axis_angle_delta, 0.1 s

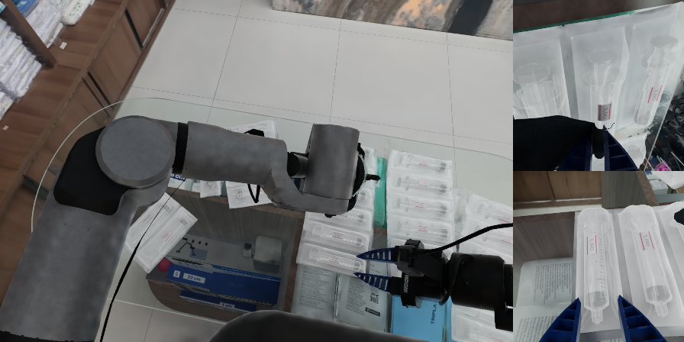R 280 -172 12, 7 81 -58, 100 -9 0, 29. L 466 -126 50, 44 -28 -85, 89 2 45, 9. Camera 130 20 730, 41 7 -91, 18 -98 0

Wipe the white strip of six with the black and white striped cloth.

right gripper: 0.0
left position: 3.6 0.2 -0.4; rotation: -0.24 -0.97 -0.09 4.6; gripper: 0.0
